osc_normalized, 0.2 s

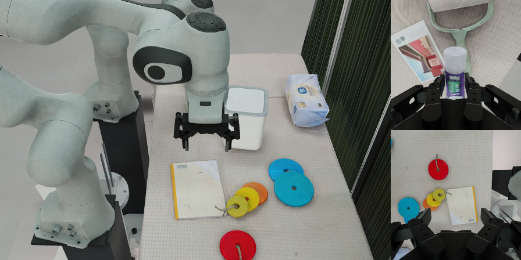R 334 -249 313, 2 2 -100, -100 1 -2, 85. L 283 355 95, -7 23 -97, -95 -30 0, 34. Camera 338 -904 1002, -3 72 -70, 100 4 -1

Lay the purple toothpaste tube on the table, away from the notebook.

[0.000, 0.000, 0.000, 0.000, 0.000, 0.000, -0.92, -0.064, 0.162, -0.022, 0.002, 0.002, 0.114, 0.99]
